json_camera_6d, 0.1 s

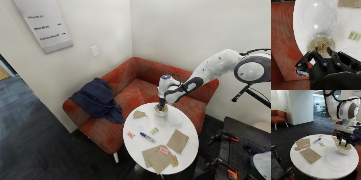R 241 168 993, 7 76 65, -63 53 -56, 47. Camera 867, -4 -75 -66
{"arm": {"position": [0.241, 0.168, 0.993], "rotation": [0.770, 0.368, -0.521, -0.634, 0.535, -0.559], "gripper": 0.047}}

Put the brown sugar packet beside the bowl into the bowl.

{"arm": {"position": [0.235, 0.172, 1.011], "rotation": [0.794, 0.374, -0.480, -0.606, 0.546, -0.578], "gripper": 0.008}}
